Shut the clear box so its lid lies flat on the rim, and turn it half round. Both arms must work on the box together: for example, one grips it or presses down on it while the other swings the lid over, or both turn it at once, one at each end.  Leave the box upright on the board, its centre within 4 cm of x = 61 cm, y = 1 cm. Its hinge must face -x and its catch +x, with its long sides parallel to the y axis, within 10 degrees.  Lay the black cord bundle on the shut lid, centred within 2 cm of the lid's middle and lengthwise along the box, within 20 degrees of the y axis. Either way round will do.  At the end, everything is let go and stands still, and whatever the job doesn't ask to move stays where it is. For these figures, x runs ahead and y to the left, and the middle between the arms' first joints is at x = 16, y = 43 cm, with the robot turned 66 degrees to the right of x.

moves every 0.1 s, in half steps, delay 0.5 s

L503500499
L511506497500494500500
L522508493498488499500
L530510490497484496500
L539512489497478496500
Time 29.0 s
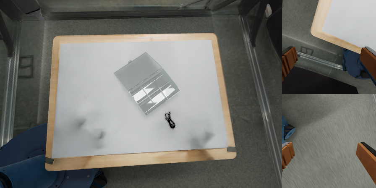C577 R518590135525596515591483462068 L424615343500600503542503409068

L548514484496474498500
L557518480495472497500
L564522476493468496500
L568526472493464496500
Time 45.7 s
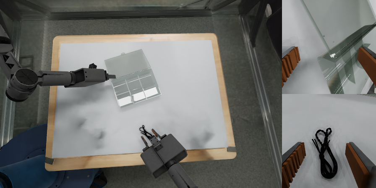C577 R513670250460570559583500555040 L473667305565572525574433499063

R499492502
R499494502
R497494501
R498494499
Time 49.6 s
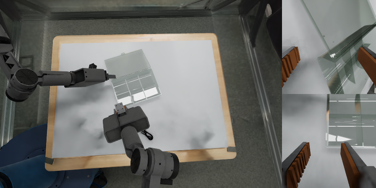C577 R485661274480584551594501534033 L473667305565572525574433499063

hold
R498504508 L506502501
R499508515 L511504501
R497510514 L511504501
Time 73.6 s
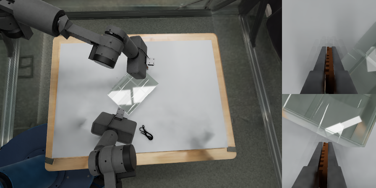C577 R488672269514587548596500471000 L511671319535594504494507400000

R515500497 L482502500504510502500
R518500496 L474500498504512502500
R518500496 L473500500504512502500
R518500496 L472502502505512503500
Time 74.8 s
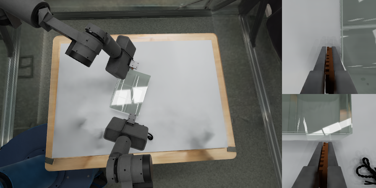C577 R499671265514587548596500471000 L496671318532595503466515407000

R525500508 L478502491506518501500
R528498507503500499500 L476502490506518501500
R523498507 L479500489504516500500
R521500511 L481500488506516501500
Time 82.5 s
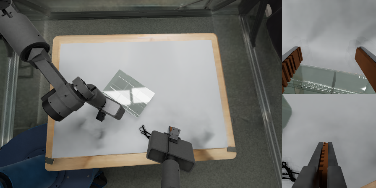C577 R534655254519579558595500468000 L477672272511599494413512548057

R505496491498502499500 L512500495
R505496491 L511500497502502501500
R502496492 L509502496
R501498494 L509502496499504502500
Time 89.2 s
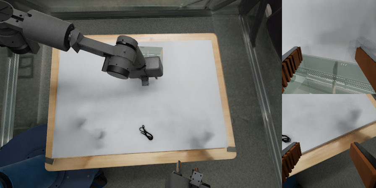C577 R544642224521581555593500464053 L516672309530595500405530501057

R507492481498500499506 L502490487
R505494489 L502494492
L502490492
L500488491
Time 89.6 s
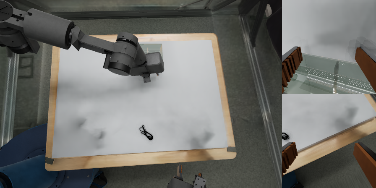C577 R545641220521582554593501463062 L517672313532595502405532496057

L500486491
L500488491
L501490494
L500490496
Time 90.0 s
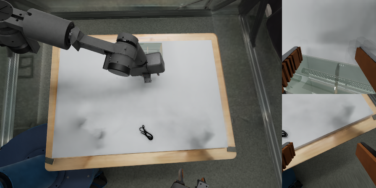C577 R546640218521582553593500463067 L517671311532595502405532495057

L500490496
L500492496
L500494496
L500494496
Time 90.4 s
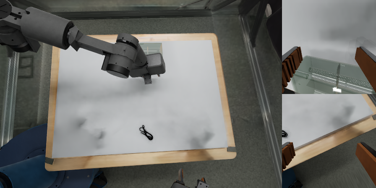C577 R546640218521582553593500463067 L518668309532595502405532496057

L500494496
R499500497 L502494496
L501494498
L499496497
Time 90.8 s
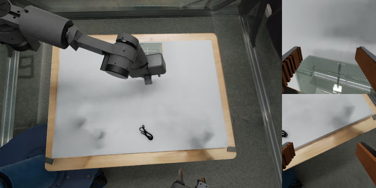C577 R546640218521582553593500463067 L518666308532595502405532496057

L499498497
L501498498
L501496498
L499496497
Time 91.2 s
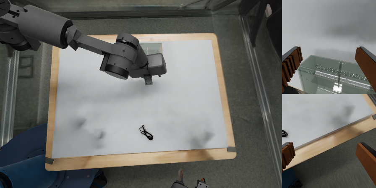C577 R545640218521582553593500463067 L518665308532595502405532496057

L501496498
L500496500
L500496500
L499496497
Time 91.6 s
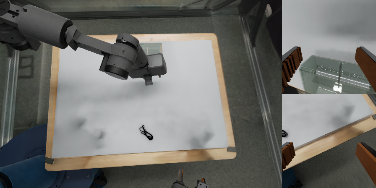C577 R545640218521582553593500463067 L518664307532595502405532496057

L499496497
L501496498
hold
hold
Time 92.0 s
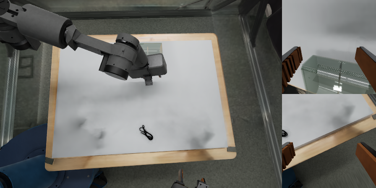C577 R545640218521582553593500463067 L518663307532595502405532496057

hold
hold
L500502491496496498500
L502508465488492496500
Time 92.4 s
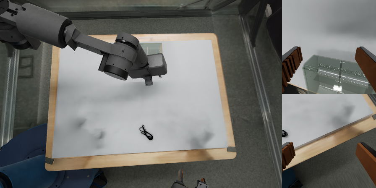C577 R545640218521582553593500463067 L518663306532595502405532496057

L504514435478486495500
L501518406468480497500
L497518386461476498500
L493514373455472500500
L486510369452472502500
L482504372453472505500
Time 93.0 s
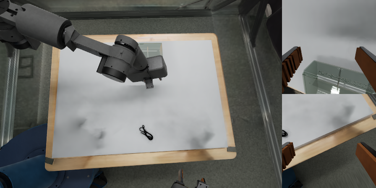C577 R545640218521582553593500463067 L519664299535594496407534486057

L480498386455474509500
L479492404461480510500
L485492429471484508500
L490496459484490505500
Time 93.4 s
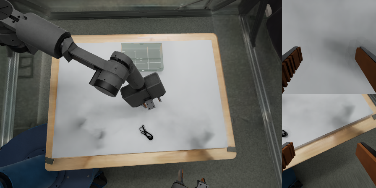C577 R545640218521582553593500463067 L517667271539588472413524456057

L495498484495498502500
L499500497
hold
hold
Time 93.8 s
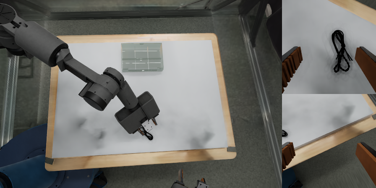C577 R545640218521582553593500463067 L514666252539580456421505439057

hold
L502508496
L505514494
L505514491
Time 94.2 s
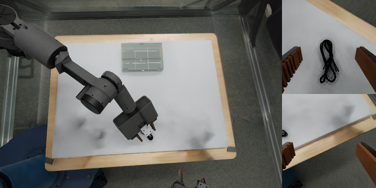C577 R545640218521582553593500463067 L513665248539579453423501437057

L503508495
L502508496500500500495
L502512496500500500495
L503510495500500500493
L503508495500500500493
L502510496500500500495
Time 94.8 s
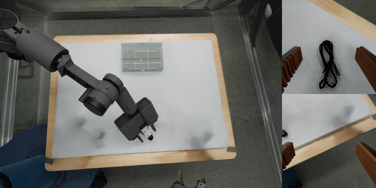C577 R545640218521582553593500463067 L514668247539579453423501437057

L502510496
L502506496
L502506496
L503506499
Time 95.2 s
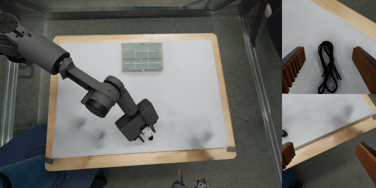C577 R545640218521582553593500463067 L514670246539579453423501437050

L501504498
L501502498
L501504498
L501506498
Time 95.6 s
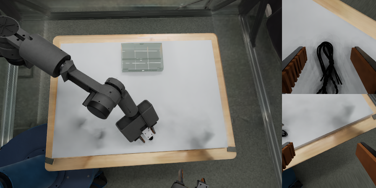C577 R545640218521582553593500463067 L515672246539579453423501437047

L500504500
L500504500
L501504498
L501504498
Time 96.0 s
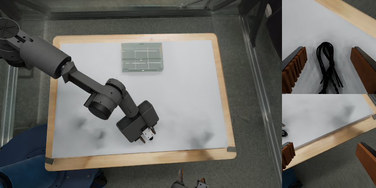C577 R545640218521582553593500463067 L515673246539579453423501437047

L500506500
L500506500
hold
L499502497
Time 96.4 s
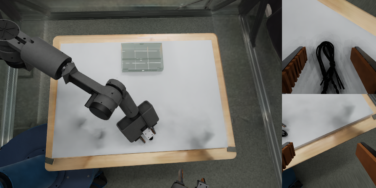C577 R545640218521582553593500463067 L515674246539579453423501437047

L500504500
L500502500500500500495
L500500500500500500495
L500500500500500500493
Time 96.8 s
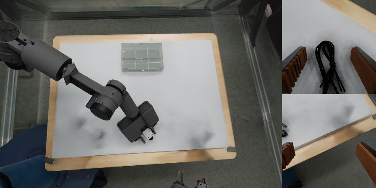C577 R545640218521582553593500463067 L515675245539579453423501437047

L500500500500500500495
L500500500500500500493
L500500500500500500495
L500500500500500500493
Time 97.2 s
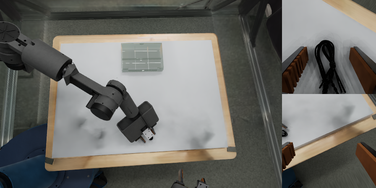C577 R545640218521582553593500463067 L515675245539579453423501437044

L500500500500500500495
L500500500500500500493
L500500500500500500495
L500500500500500500493
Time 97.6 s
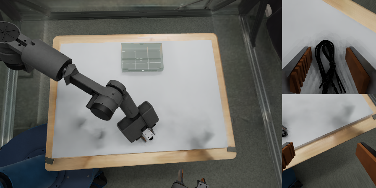C577 R545640218521582553593500463067 L515675245539579453423501437036

L500500500500500500495
L500500500500500500493
L500500500500500500495
L500500500500500500493
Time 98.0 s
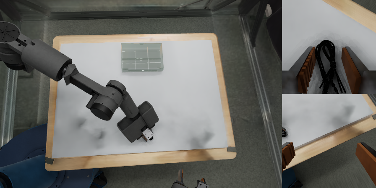C577 R545640218521582553593500463067 L515675245539579453423501437027

L500500500500500500495
L500500500500500500494
L500500500500500500495
L500500500500500500495
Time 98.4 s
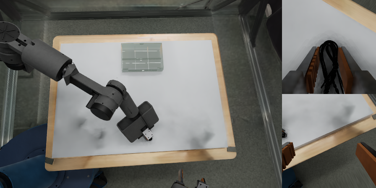C577 R545640218521582553593500463067 L515675245539579453423501437018

L500500500500500500507
hold
hold
hold
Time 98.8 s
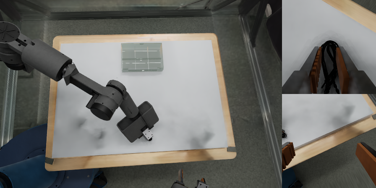C577 R545640218521582553593500463067 L515675245539579453423501437015

L500490500
L500478500
L501474503
L502474505
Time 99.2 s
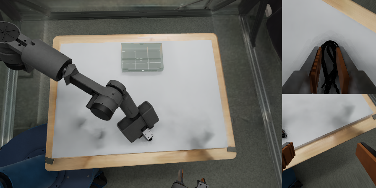C577 R545640218521582553593500463067 L515675245539579453423501437015

L500472504
L500472504
L502474505
L500478504
L500476504
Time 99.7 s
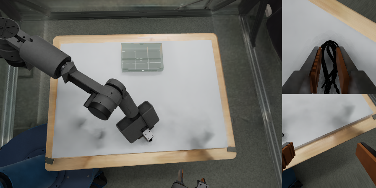C577 R545640218521582553593500463067 L515671245539579452423500437015

L502474505
L500474504
L500472504
L501472507
